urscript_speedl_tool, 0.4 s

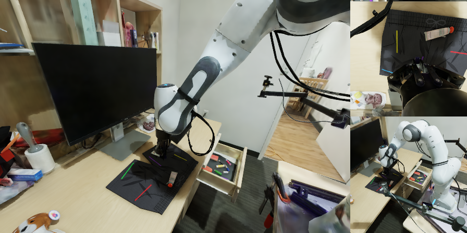R -31 476 518, -1 100 1, -47 0 -88, 18. Camera 526, 3 45 89, 100 -6 0

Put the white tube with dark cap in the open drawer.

speedl(in_tool([0.221, -0.186, -0.023, 0.01, 0.00, 0.02]), a=5)
rq_move(254)
